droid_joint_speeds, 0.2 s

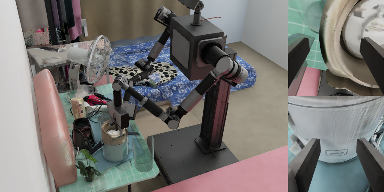R joints 124 -93 -129 -74 34 53 -18, 515 103 108, 46 64 -61, 81 -58 0, 32. L joints -126 -98 119 -91 -12 125 -47, 554 242 216, 2 0 -100, 21 -98 0, 44. Camera 881 1532 1353, -28 -78 -56, -94 34 0

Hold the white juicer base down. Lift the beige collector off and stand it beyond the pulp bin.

[0.00, 0.00, 0.00, 0.03, 0.01, -0.02, -0.01, 0.64, 0.13, 0.05, 0.03, 0.06, 0.05, -0.20, 0.01, 0.46]
